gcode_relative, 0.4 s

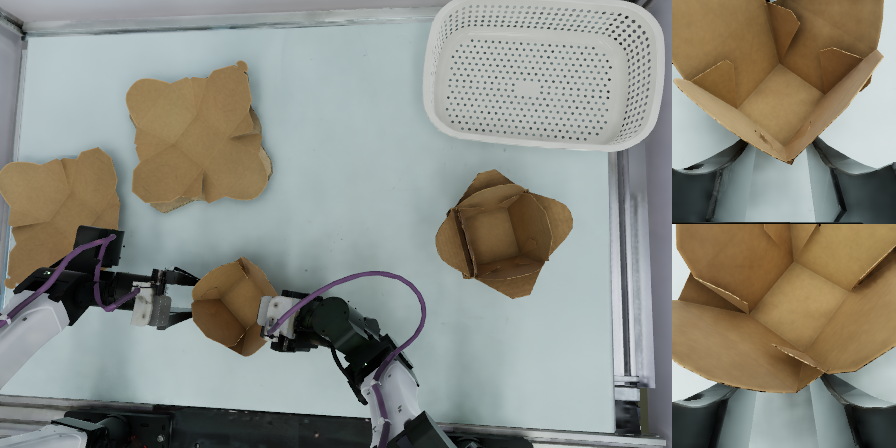R 217 14 29, 11 92 -37, 98 -16 -9, 40. L 246 133 60, -11 -91 -40, -99 12 0, 41. Camera 295 -193 872, 10 13 -99, 2 -99 -13

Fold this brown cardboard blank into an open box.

T1 G91 G1 X0.1 Y0.0 Z0.5 A0.1 B-0.1 C0.1 S39.6
T2 G91 G1 X-0.4 Y0.1 Z-0.2 A-0.1 B0.1 C0.0 S39.6
